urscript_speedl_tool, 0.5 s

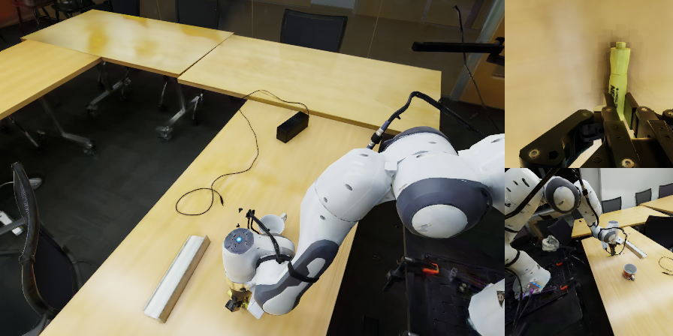R -45 957 389, 0 100 0, -60 0 -80, 15. Camera 976, -1 70 71, 100 2 0

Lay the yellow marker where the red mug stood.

speedl(in_tool([0.036, -0.110, -0.038, 0.00, 0.00, 0.06]), a=5)
rq_move(254)
